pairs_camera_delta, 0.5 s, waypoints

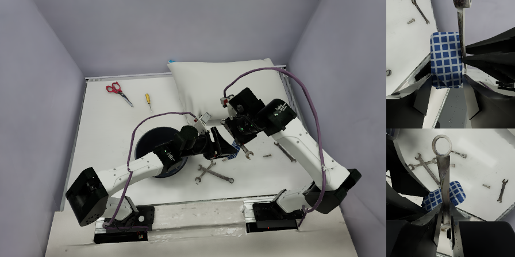R 161 38 778, -21 16 96, 83 -49 27, 14. L 131 82 794, 91 -12 39, 33 -34 -88, 52. Camera 969, -1 -47 -88

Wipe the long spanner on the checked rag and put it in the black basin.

R: position x=+2 y=+2 z=+1 rotation rx=-1.0 ry=+0.9 rz=-0.4 grip=-14 | L: position x=-49 y=-74 z=+20 rotation rx=+1.3 ry=-3.3 rz=-11.9 grip=-41
